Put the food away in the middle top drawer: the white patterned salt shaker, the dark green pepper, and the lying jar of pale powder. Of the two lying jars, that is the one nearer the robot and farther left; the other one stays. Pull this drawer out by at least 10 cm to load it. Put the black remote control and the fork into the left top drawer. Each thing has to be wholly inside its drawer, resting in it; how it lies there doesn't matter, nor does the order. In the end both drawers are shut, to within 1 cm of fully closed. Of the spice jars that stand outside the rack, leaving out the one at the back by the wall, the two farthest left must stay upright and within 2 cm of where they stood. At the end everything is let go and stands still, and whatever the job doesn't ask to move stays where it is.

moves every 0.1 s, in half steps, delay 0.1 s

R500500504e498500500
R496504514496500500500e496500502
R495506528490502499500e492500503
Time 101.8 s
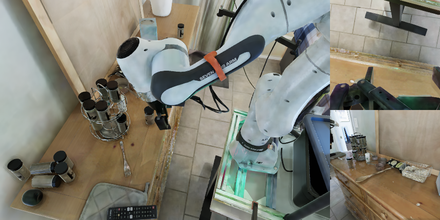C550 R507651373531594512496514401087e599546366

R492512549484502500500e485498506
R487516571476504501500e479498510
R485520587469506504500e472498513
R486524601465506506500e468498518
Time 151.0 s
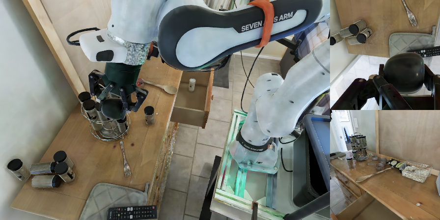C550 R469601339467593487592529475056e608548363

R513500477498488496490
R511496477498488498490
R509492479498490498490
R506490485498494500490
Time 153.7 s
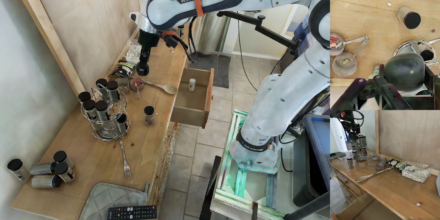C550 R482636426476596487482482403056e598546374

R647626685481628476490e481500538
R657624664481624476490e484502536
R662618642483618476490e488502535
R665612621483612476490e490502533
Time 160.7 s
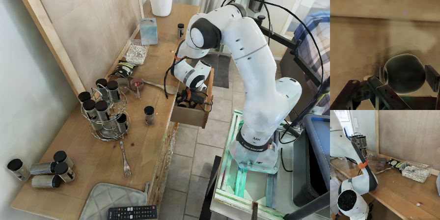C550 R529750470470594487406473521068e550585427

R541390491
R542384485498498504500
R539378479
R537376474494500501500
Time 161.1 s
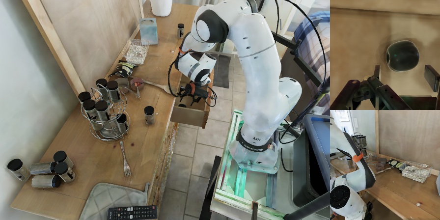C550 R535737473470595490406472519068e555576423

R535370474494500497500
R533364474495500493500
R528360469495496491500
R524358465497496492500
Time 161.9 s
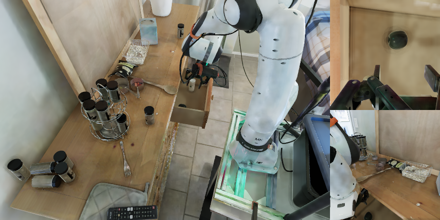C550 R542700475480598493402481508068e575554400

R490348432498468498500
R487346428500462498500
R487346428500460498500
R489348428502458498500
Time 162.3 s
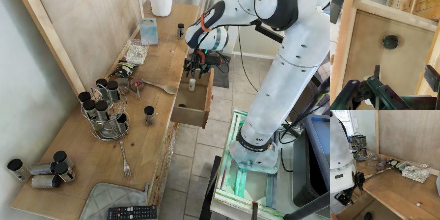C550 R538681471483598492402482490068e589548389

R488352430502458496500
R490354434503456494500
R489354438503456492500
R491354444505456493500
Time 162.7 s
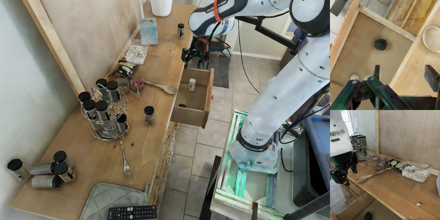C550 R534660464484598491407482468068e602547378

R501398460503468492500
R512442471501482492500
R522482483499490492500
R526502487497494490500
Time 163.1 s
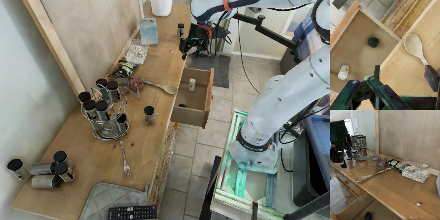C550 R531646460485598492412483456068e609547373

R524506489497496490500
R523506491497498492500
R517502492499500494500
R511500495
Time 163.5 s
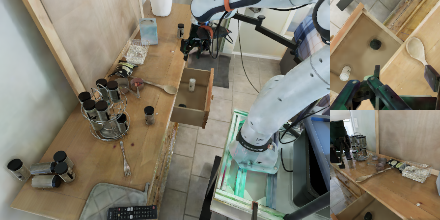C550 R533647459488599491412485454068e609547373

R505498495
R500496496
R500496496
R500496498
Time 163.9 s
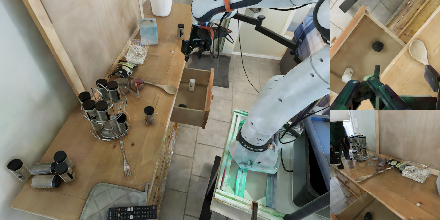C550 R534647459489599490412486454068e610547373

hold
hold
hold
hold
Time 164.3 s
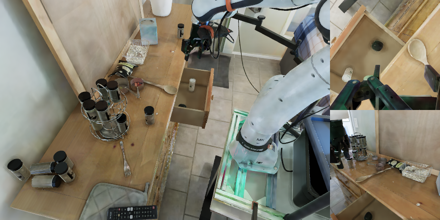C550 R534647459489599491412486455068e610548372

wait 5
R492496503500498498500e493498505
R469486508502492496500e482496516
R434468514507484493500e464494530
R391448519512476487500e440492545
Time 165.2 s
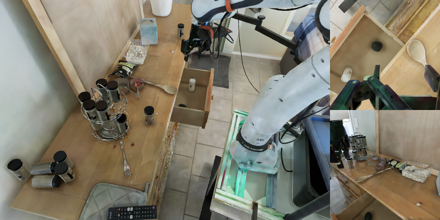C550 R531646458489599492413487452068e609547374

R349432518516470482500e408492557
R308422509521464478500e375492564
R271418490525458477500e348496558
R245416461529456475500e325504545
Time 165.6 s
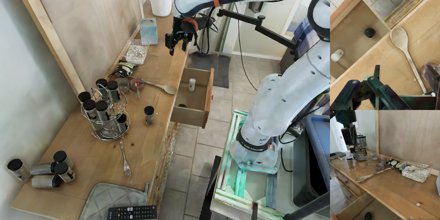C550 R508633457495600501423497437068e601547378

R308444469523468479500e355506529
R299446443524468481500e349514514
R293444414526464483500e347524498
R274432374530460485500e341532481
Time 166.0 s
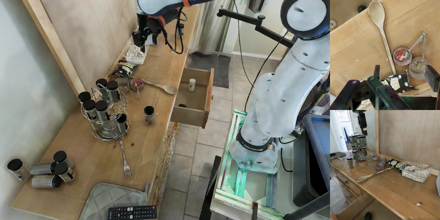C550 R478622446500599515436512424068e584547381

R327454398522470489500e373528483
R332460377523470491500e373534469
R343462368525470491500e378538457
R350460355525472493500e385542448
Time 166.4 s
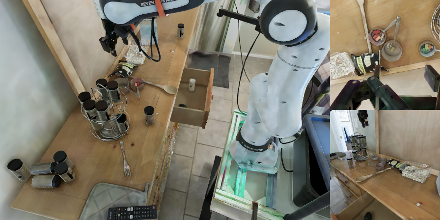C550 R453613426498596527450522416068e570550377

R372468362523476495500e398540447
R405484400517482496500e418536458
R442500451511490495500e441528475
R467510490505496493500
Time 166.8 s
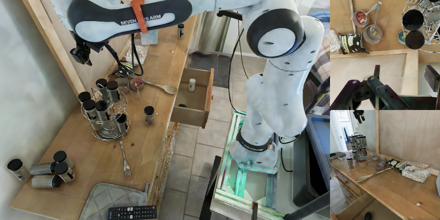C550 R438606406494593535459530414068e562553372

R483514508503498492500
R487516508501498494500
R488518501501496494500
R488520497501496494500
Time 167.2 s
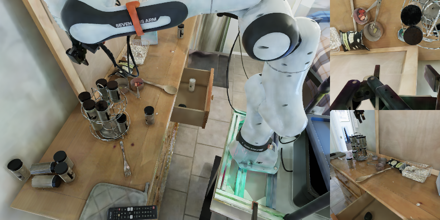C550 R437606407495593536458531414068e559554371

R488520497501496494500
R488516497500496496500
R492508497
hold
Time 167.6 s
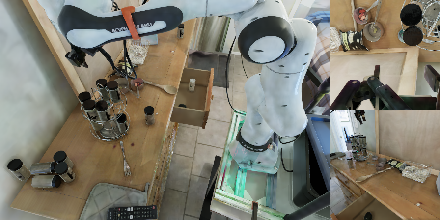C550 R435609407497593537460533414068e557555371

R500496498
R504496497
R504498497
R505500495
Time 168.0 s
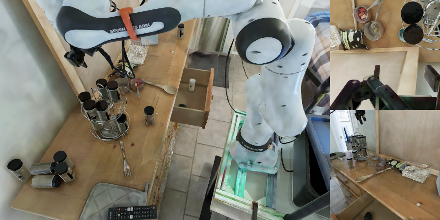C550 R435608407496593537461533414068e556556371

R505502495
R505502495
R504500497
R504500497
R506500497
R504502498
R493510487e495504495
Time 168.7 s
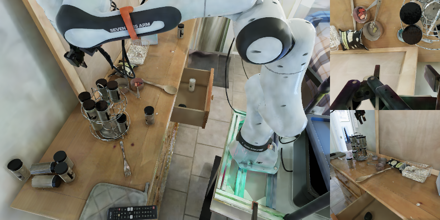C550 R435608407496593536461532414068e556556370

R463528457504494500500e472516482
R418558410510486501500e442536461
R371594349518476504500e409564435
R331632294523470509500e380596407
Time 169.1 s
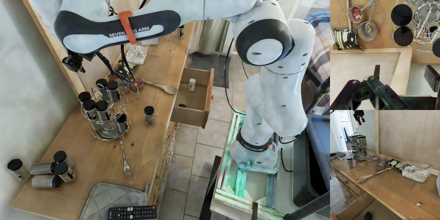C550 R428615393493593537468533411068e551559366

R358608340521478509500e397586421
R357628317523476511500e392608406
R360644294525470513500e398628395
R388604343521476513500e423604418
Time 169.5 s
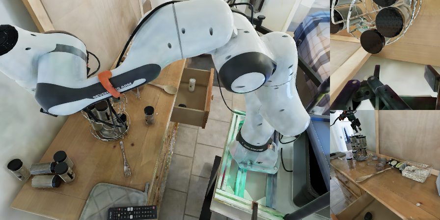C550 R412636362486590541481538410068e540571354

R399630306520472515500e429624405
R413644290520468517500e439634402
R430606343516476516500e457608424
R445616336516474516500e463614423
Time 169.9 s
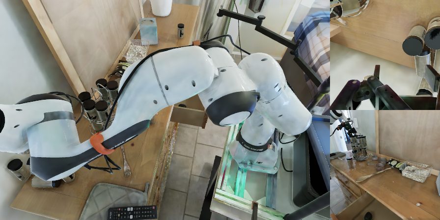C550 R404654335479588542492541409068e534583344

R455604358516476516500e472608434
R461580387514480514500e478592447
R466550429512488514500e484570464
R468520466509492511500
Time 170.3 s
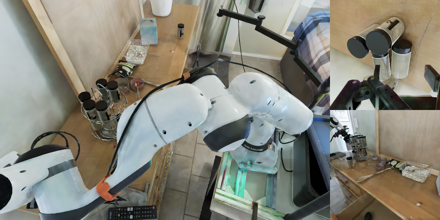C550 R403669317473586543499544410068e531593336

R467500490509496511500
R470492500507496511500
R474494501507496509500
R478500499509496509500
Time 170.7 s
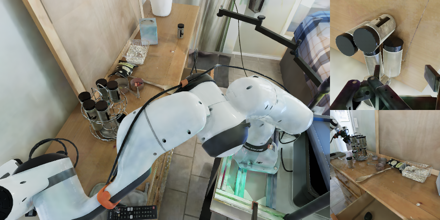C550 R401668316471586543499544410068e530596334

R480504498507498507500
R486506496505498507500
R490504497
hold
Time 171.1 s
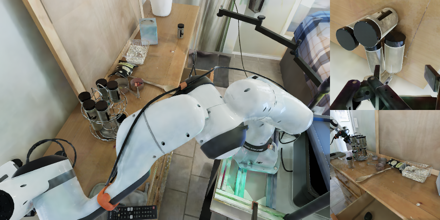C550 R399669316468583545499547412068e529598334

R502496498
R504494498
R504496500
R506498501
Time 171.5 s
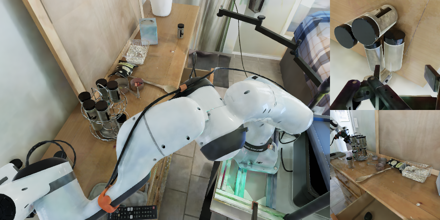C550 R398669315467583545499547412068e529598334

R506500503
R506500503
R506500503
R506500503
R506500503
R498522516498498496500
R490544529499496492500
R484558536499496492505
R475566537499494494505
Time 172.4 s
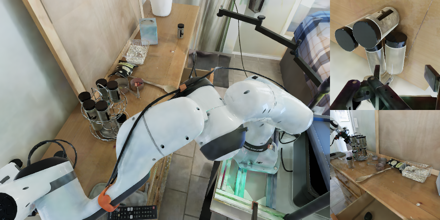C550 R398672319469583546499548412069e529599334

R472568529497494496500
R473568521497494496500
R476562515497494496500
R474554511496494498500
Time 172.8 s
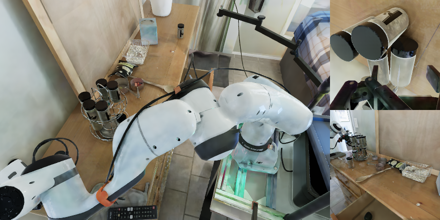C550 R396680325470583547500549413073e526602336

R475544507494494497500
R475538505494496497500
R478526499494496497500
R481520494494496497500
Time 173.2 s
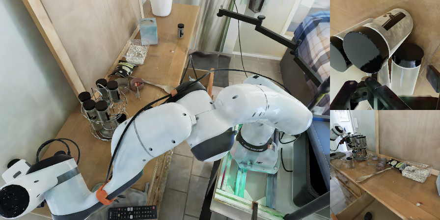C550 R394685328470583547500549413073e525605337

R485514490494494497500
R487514488494494497500
R487512488494496497460
R489512489494496497460
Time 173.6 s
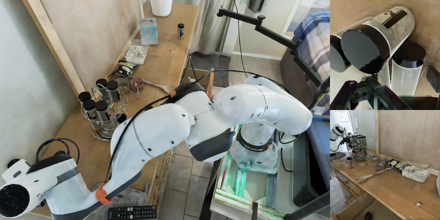C550 R394686327469583546501549413065e524606337

R489512491494496497460
R491508493496498498460
R495502495498498500460
R498500496498500500460
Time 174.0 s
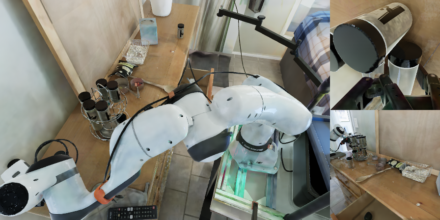C550 R392687327469584544503547412043e523608338

R502500496500500500460
R504500497500502500460
R504500498
R506500501
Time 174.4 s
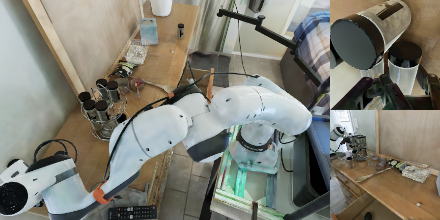C550 R392687326469584544503547412043e523609338

R506500501
R506500501
R504488497
R503474490
R503450478
R498428468
R506414466
R514408469
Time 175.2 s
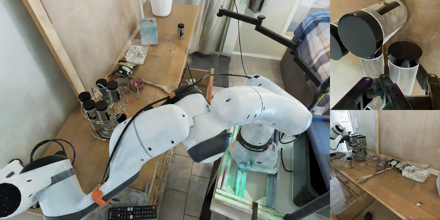C550 R392680322470584544501547411043e524608337

R540410485
R564406500
R600400520
R626396537
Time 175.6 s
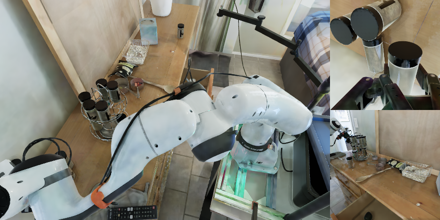C550 R397666318469585543502546411043e530596336

R645396550
R627436550
R644460562505500493490
R643468564505500495490
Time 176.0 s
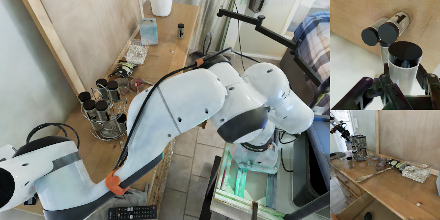C550 R412653321470585544502546411043e542577338

R644444560
R651418552
R618430540
R620428541
